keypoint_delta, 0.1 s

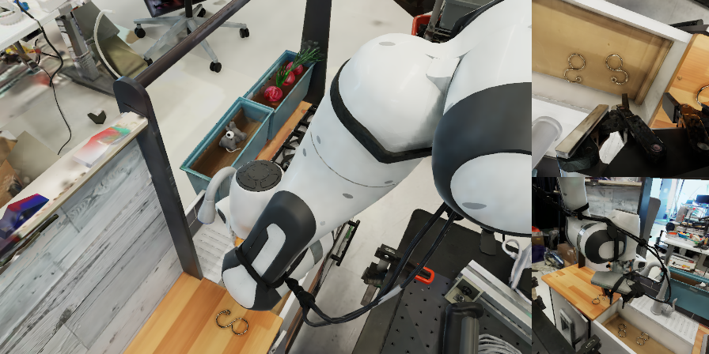R -29 795 402, -5 100 3, -16 2 -99, 48. Camera 834, 0 76 65, 100 0 0

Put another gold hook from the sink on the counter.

R523504528493501497488500507
